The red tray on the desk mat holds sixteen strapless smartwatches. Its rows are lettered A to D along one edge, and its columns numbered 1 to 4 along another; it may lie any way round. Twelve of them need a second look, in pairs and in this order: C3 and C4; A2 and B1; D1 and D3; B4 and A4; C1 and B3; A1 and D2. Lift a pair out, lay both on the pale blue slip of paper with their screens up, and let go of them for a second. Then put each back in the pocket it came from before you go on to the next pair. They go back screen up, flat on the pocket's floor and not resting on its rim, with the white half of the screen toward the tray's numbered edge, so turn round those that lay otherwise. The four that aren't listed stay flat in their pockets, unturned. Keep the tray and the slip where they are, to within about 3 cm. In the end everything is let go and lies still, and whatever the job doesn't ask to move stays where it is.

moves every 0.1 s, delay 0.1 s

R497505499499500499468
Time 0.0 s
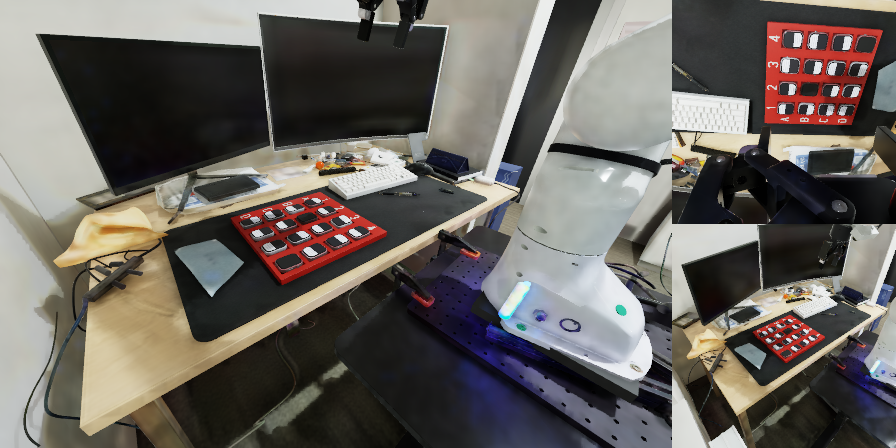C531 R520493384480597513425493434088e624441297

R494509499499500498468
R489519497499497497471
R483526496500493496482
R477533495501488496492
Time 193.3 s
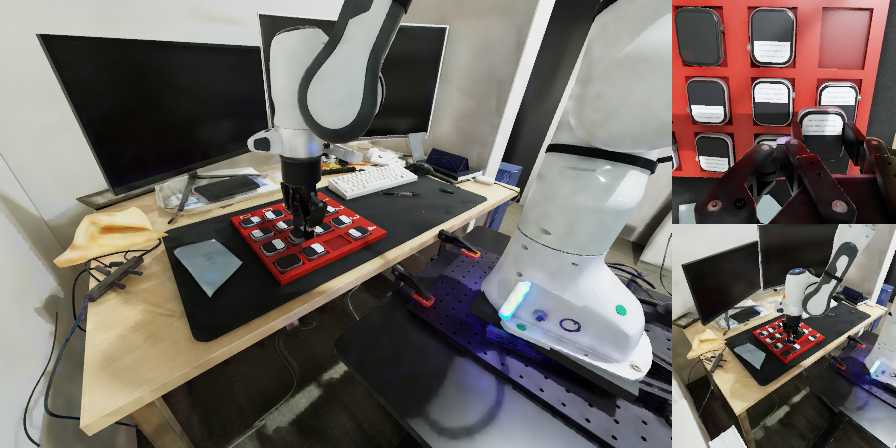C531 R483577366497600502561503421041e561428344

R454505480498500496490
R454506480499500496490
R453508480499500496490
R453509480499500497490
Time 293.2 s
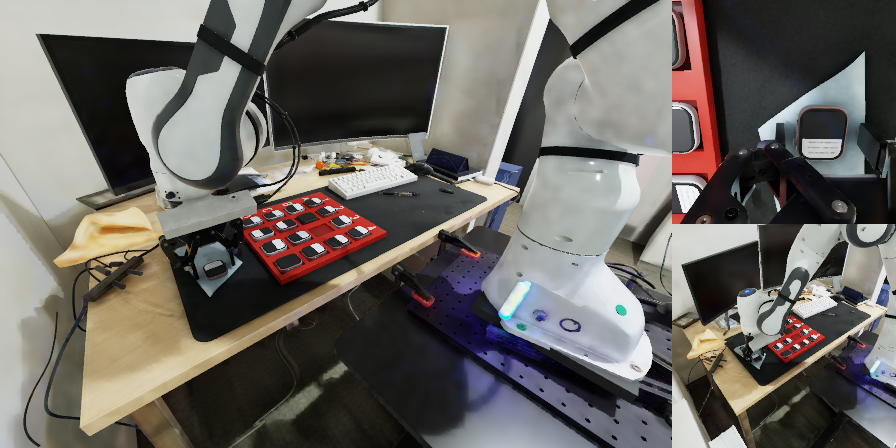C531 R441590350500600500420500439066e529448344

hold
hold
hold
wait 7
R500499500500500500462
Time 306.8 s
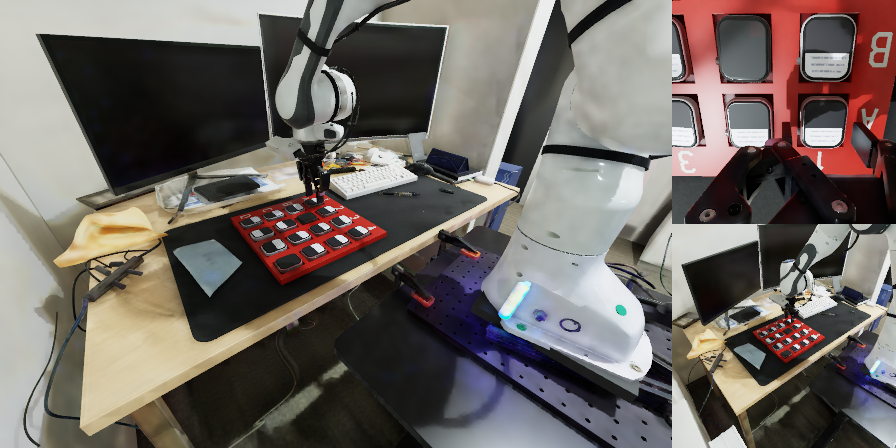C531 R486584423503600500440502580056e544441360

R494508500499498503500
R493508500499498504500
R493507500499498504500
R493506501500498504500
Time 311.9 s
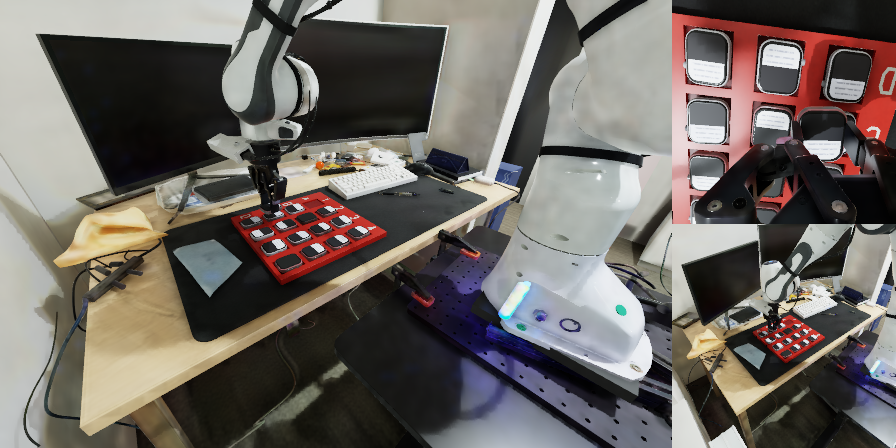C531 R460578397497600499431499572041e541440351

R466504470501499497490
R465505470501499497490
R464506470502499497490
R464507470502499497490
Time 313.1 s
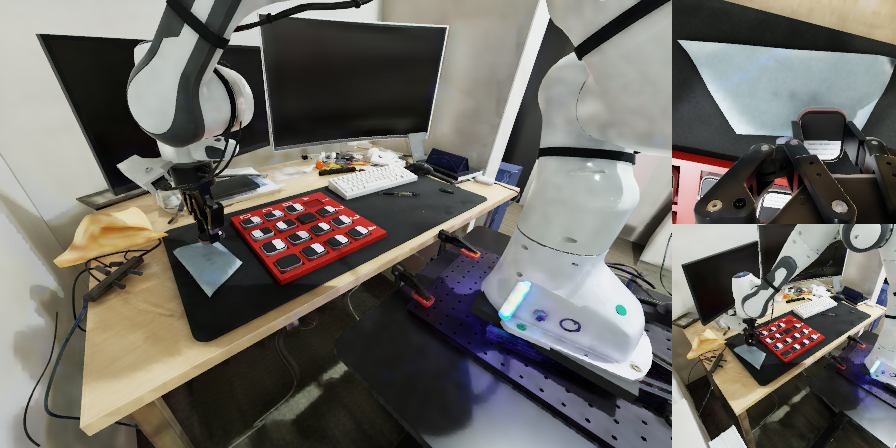C531 R432581367498600498423500564041e527449343

R486511493502500497490
R488512494502500498490
R490511496502500498490
R492511499502500498490
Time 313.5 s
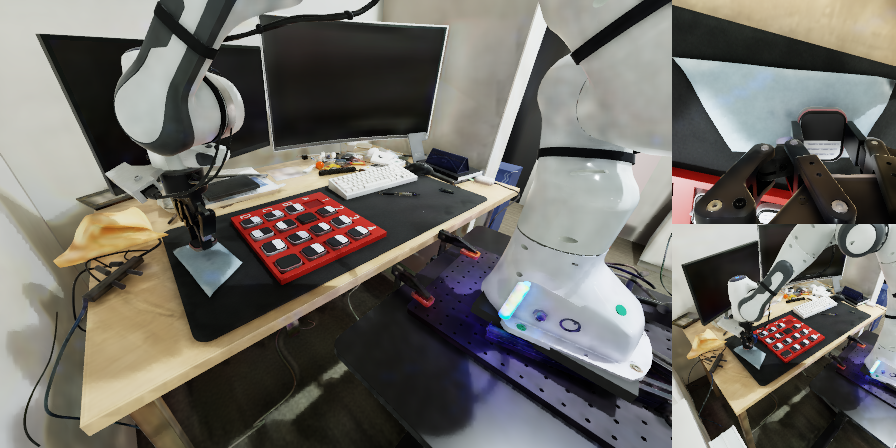C531 R429584364498600498422500563041e525452342

R493512500503499498490
R494510502503499498490
R494510502502499498490
R494510501
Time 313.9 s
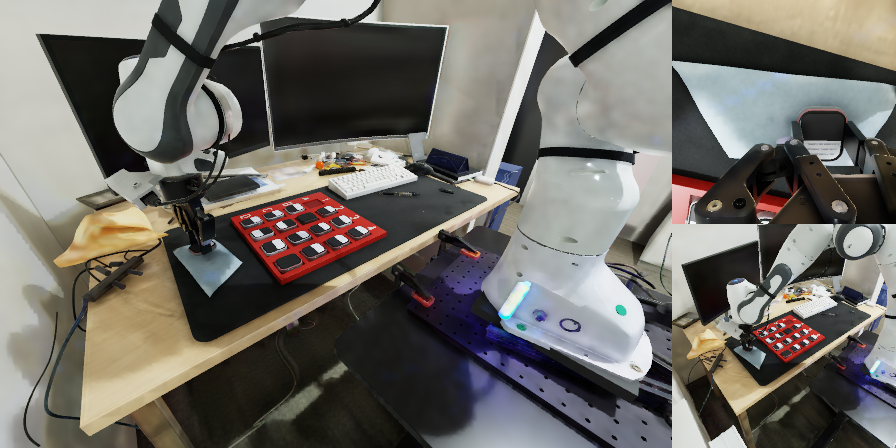C531 R428586364499600498421501562041e523454342

R494509502502499499490
R495508502
R495507502
R494506502
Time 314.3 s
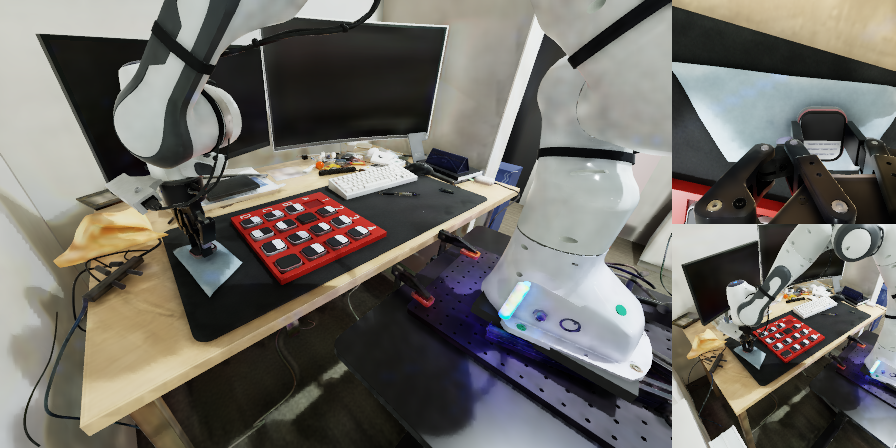C531 R428588364500600498421501561041e523455342

R494505502
R494504502
R494504502
R494504503
R494504502
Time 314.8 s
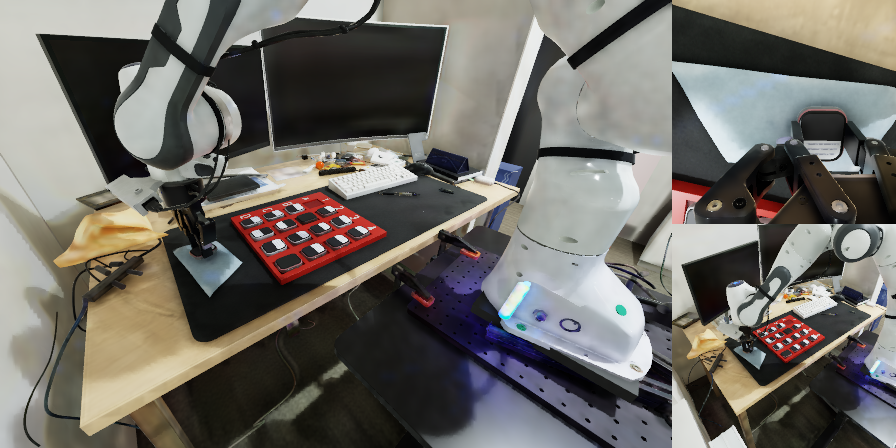C531 R428588364500600498421501561041e522455342

R496503501
R497502501
hold
hold
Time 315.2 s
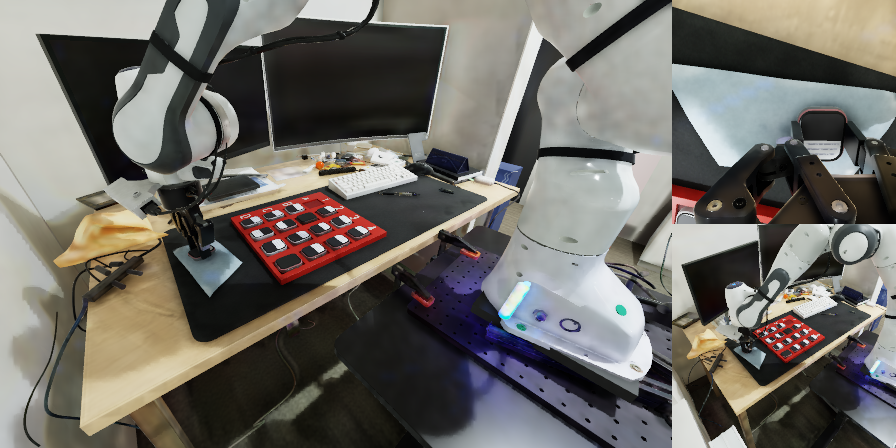C531 R427589364500600499420500560041e521457342

hold
R502499500
R502499500
R502499500
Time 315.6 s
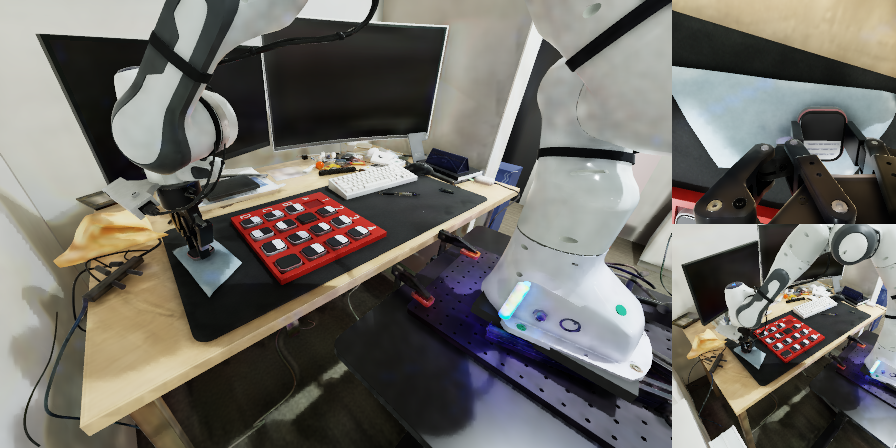C531 R426589364500600500421500561041e521457342

R502499500
R502499501
R502499501
R502499501
R502499500
R502499499
R502499499
R502499499
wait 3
R501499500500500500515
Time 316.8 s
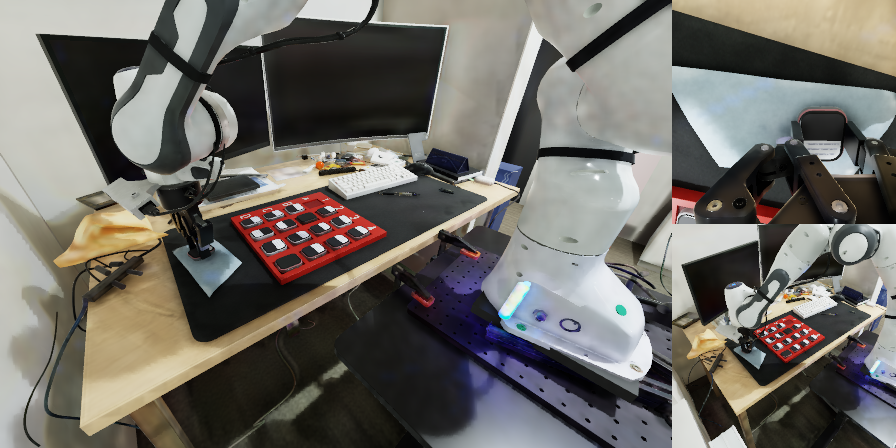C531 R427589364500600500421500561041e521457342

R501499500500500500515
R501499500500500500515
R501499500500500500507
hold
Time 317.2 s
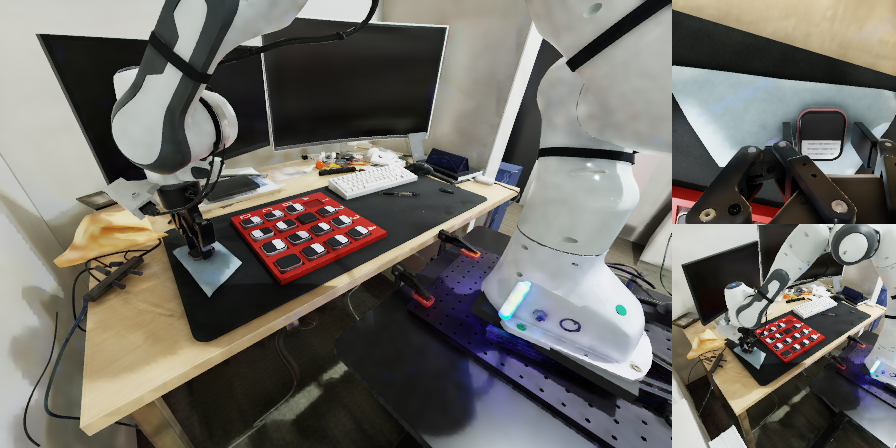C531 R427589364500600500421500561056e521457342

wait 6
R500495500
R500489500
R506481503
R511474507500502500500
R522475512500503500500
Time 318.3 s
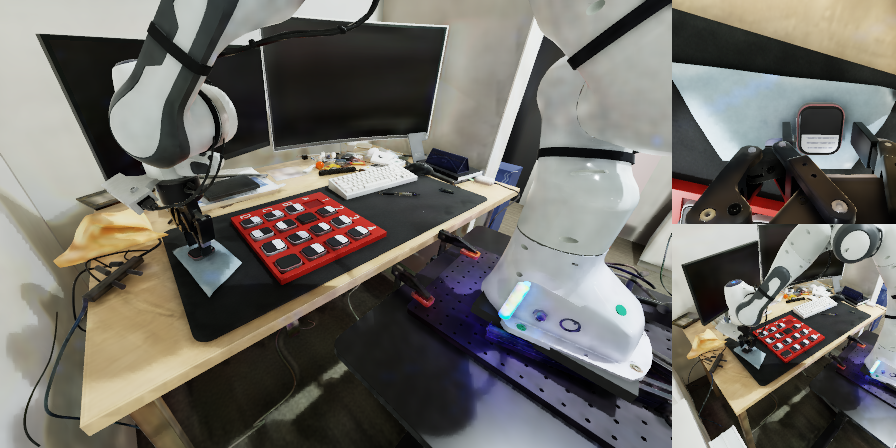C531 R427586365500600500421500561056e523455342

R530478517500505500500
R536484519500506500500
R539489520499506500500
R538494520499506501500
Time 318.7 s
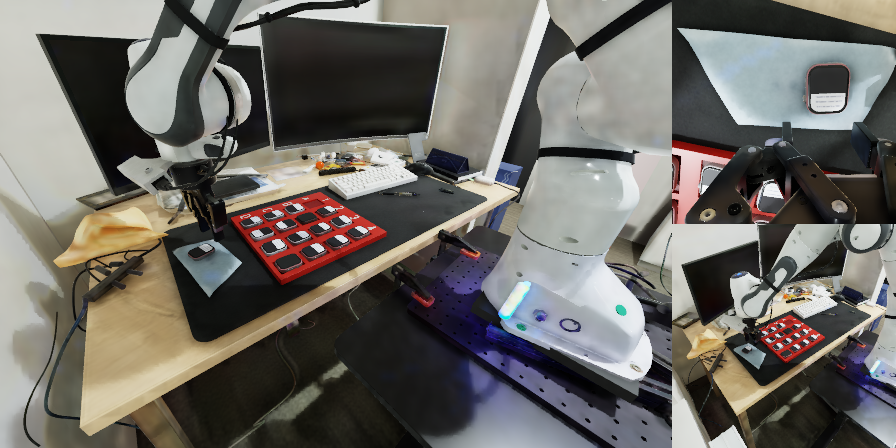C531 R435580369502600501423501564056e528448342

R537497521499507502500
R535501521499507503500
R532503520499506504500
R522502514499505504500
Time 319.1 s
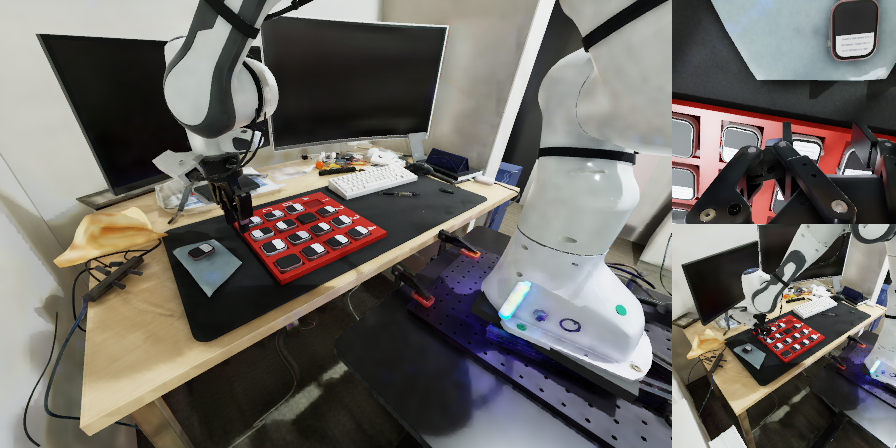C531 R448579375504600500428503569056e534443344

R517504512499505504500
R512505510499505504500
R507505508499504505500
R504508507500505505500
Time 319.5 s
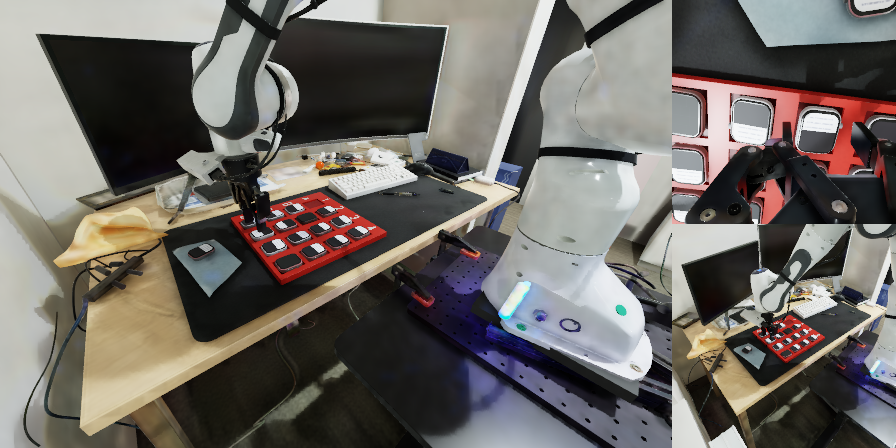C531 R456581379504600500431503572056e537441345

R501509506500505505500
R498509505500505504500
R495509504499505504500
R493510503499506504500
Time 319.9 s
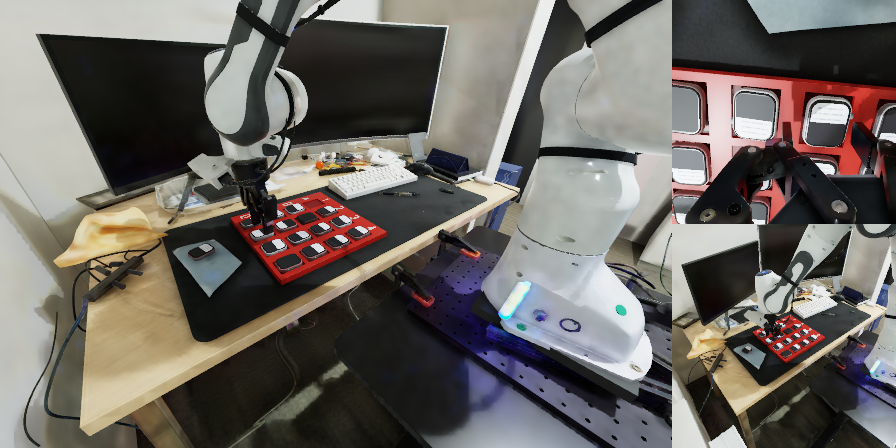C531 R459583380504600500433502574056e538440345

R491509503500505504500
R490510504500505504500
R489512504500505504500
R489512504500504504500
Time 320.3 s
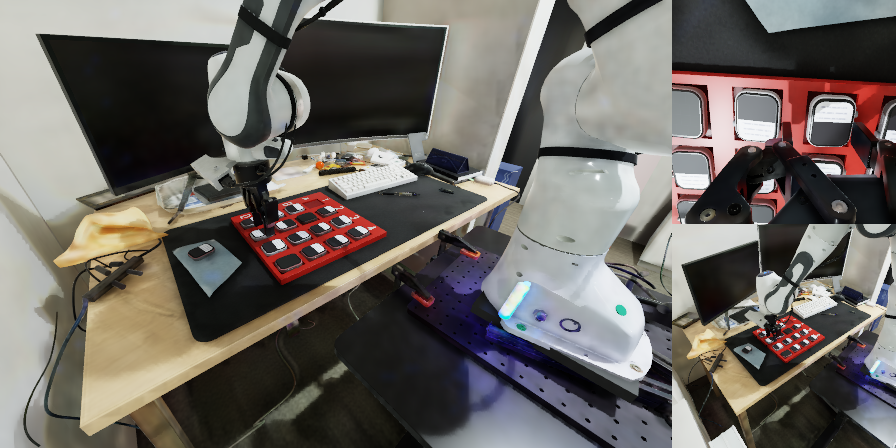C531 R459584380503600500436503577056e538440345

R489512504500504504500
R489511504500503503500
R488510504500502503500
R488509504500502503500
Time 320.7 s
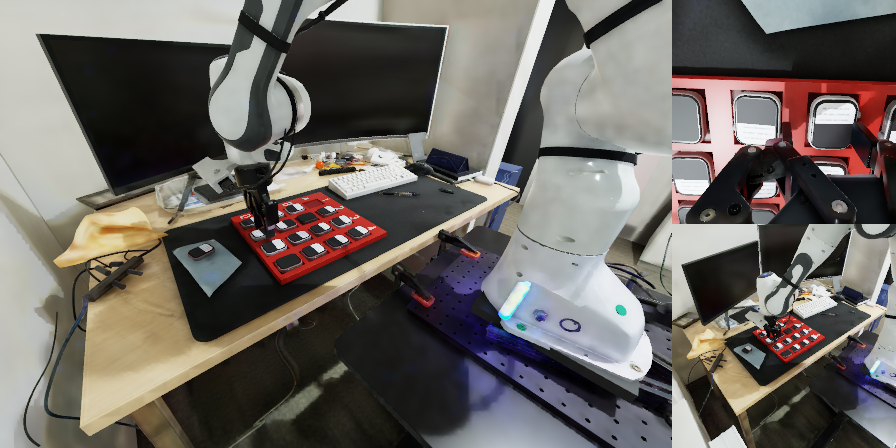C531 R460585380503600499438503578056e537441345

R487508504500502504500
R487507504500502504500
R487507504500501504500
R488507504500501504500
R490507503
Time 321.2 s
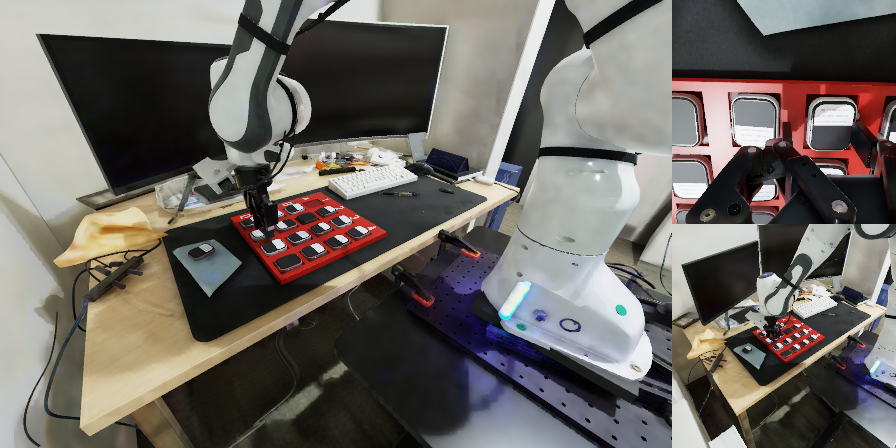C531 R459586380502600500439502579056e536441345

R492506503
R494503502
R495500501
R497499500
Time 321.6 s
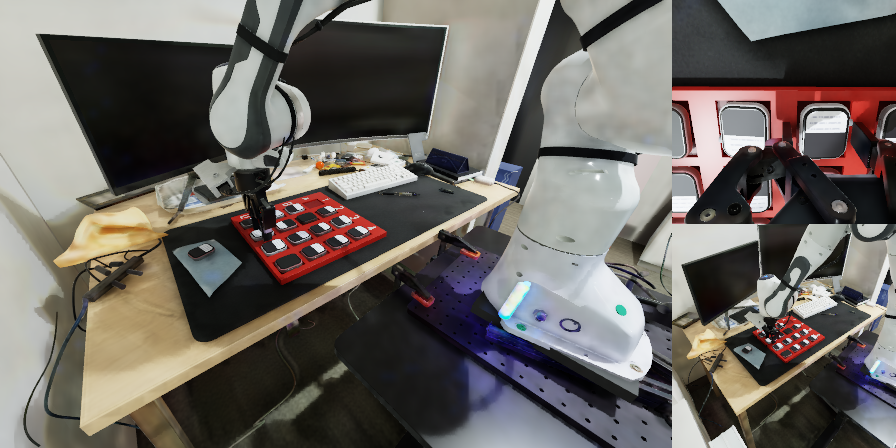C531 R457588381500600500440500580056e535443346

R499498499
hold
R502499499
R502499499
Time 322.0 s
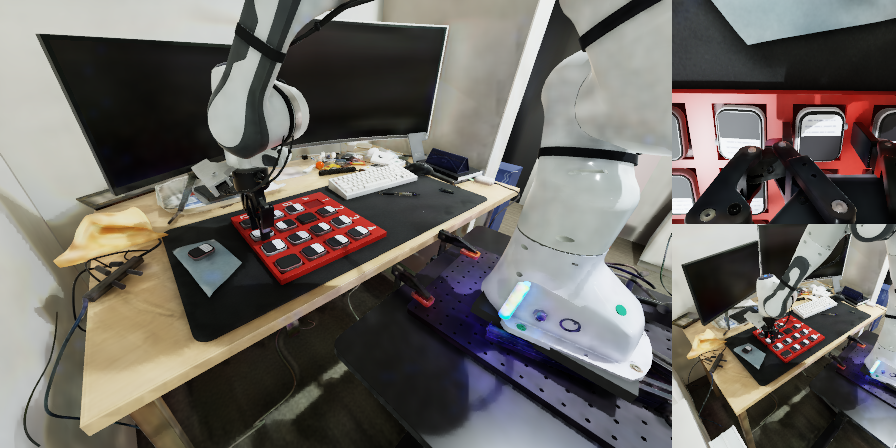C531 R456587381499600500439500579056e535443346

R502499499
R502499499
R502499499
R502499499
R502499499
R502499499
R502499499
R502499499
R502499499
R502499499
R502499499
R502499499
R502499499
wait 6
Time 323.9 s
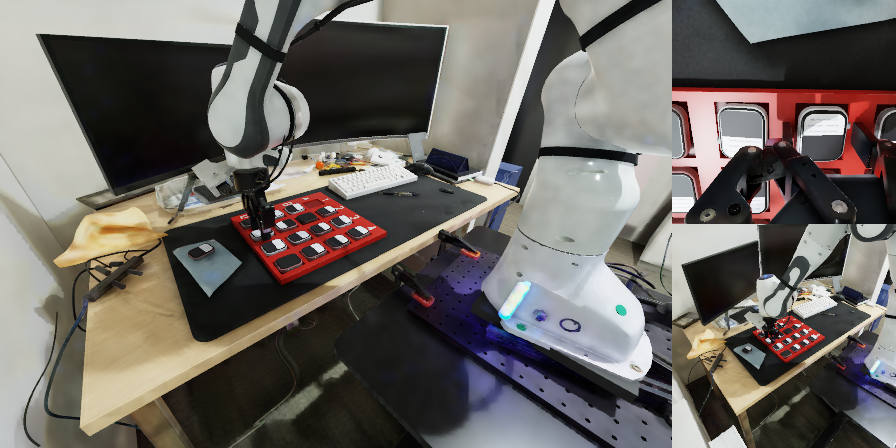C531 R457587381500600499439500579056e535443346

hold
hold
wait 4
R500501500500500500472
R500501500500500500472
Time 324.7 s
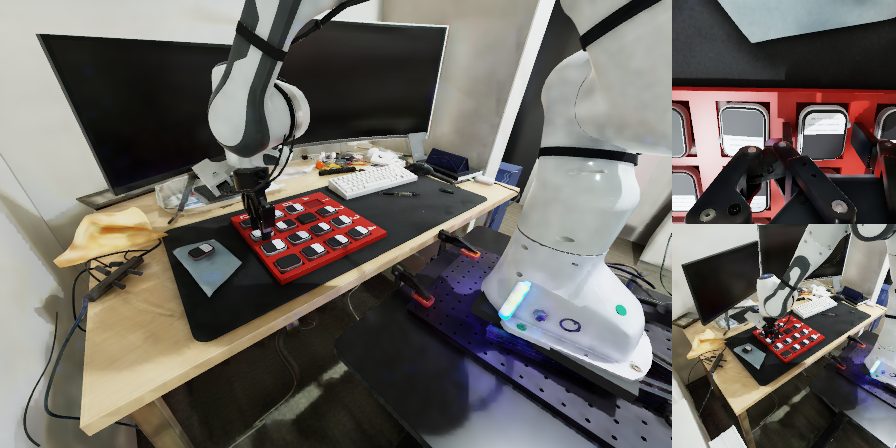C531 R457587381500600499439500579054e535443346

R499501500500500500475
R499501500500500500486
R499501500500500500487
R499501500500500500487
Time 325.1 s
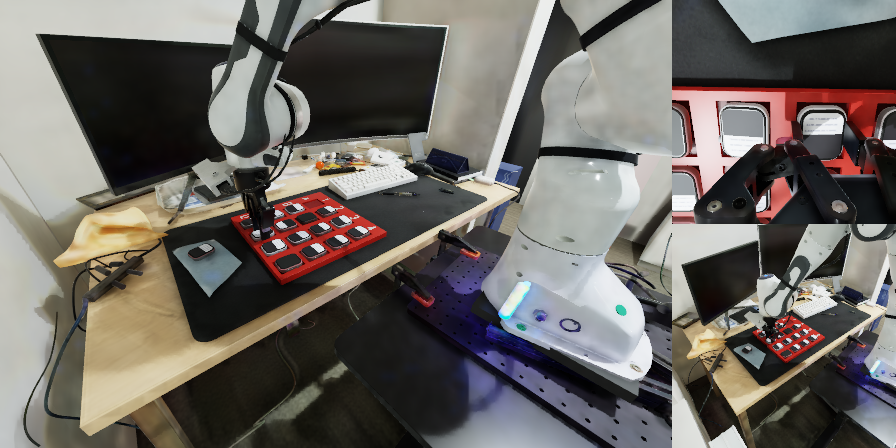C531 R457587381500600499439500579041e535442346

R499501500500500500487
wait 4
R499495500
R499490501
R495483493500496500490
R492476486500492500490
R486476476501485500490
R483479470501480500490
R482486467502476499490
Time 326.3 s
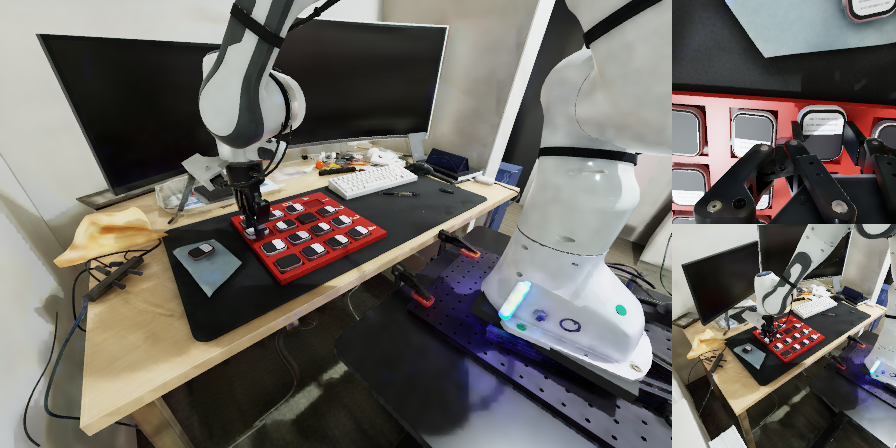C531 R454583376499600498433501574041e537441344

R482491467502475499490
R481496469502475499490
R480499470502475499490
R479503471502474499490
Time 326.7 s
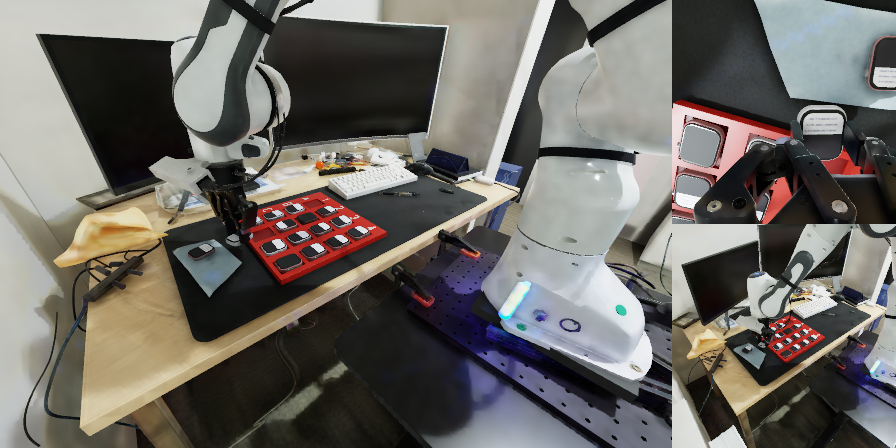C531 R449580364500600498417501556041e537440342

R479507473502475499490
R483509483502481499490
R484512486502482499490
R485513489502481500490
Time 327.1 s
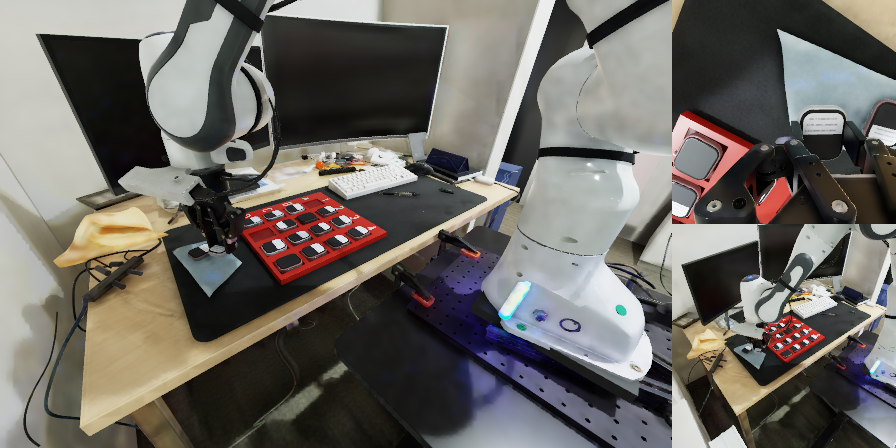C531 R444580355500600498407501537041e535442340

R486512492502484500490
R487513494502482500490
R488514497502482500490
R490513499502484500490
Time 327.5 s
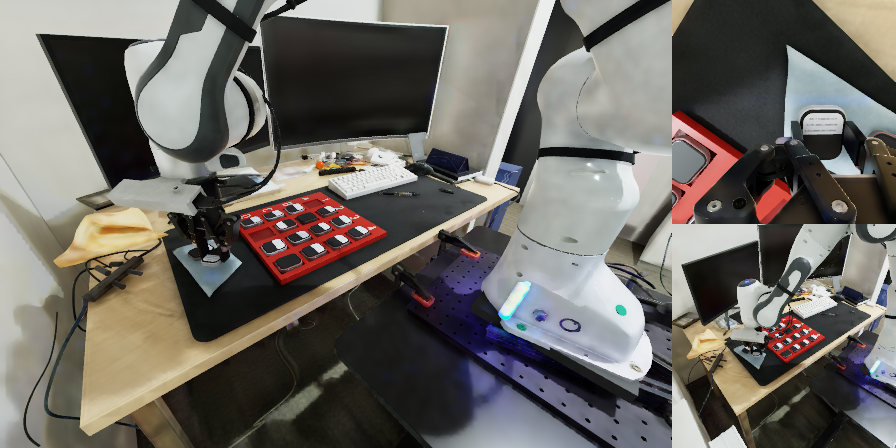C531 R442582351500600498402501521041e533444340

R491514502502483500490
R492514504502481501490
R492512506501483501490
R492511506501484501490
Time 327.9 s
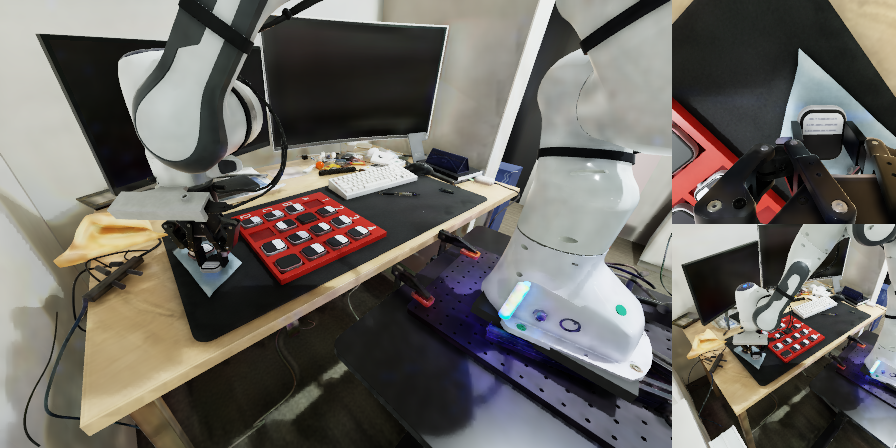C531 R441585350502600499400502505041e531445340

R491511506501485502490
R491510506501487502490
R491510505501490502490
R490509505502493502490
